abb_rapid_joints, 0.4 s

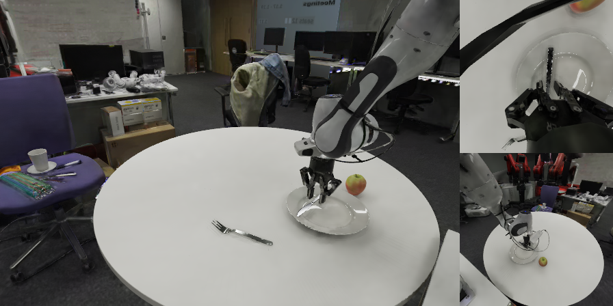R joints -27 28 8 -130 -9 158 -101, 501 -170 38, 0 0 -100, -100 2 0, 35. Camera 179 568 566, 63 -64 -43, -72 -70 0
MoveAbsJ [-27.5,27.8,7.6,-129.6,-8.8,157.7,-101.5], vmax, fine, tool0;
g_MoveTo 34.7;

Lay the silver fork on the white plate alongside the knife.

MoveAbsJ [-25.3,21.5,8.4,-131.0,-6.9,152.9,-93.1], vmax, fine, tool0;
g_MoveTo 35.4;
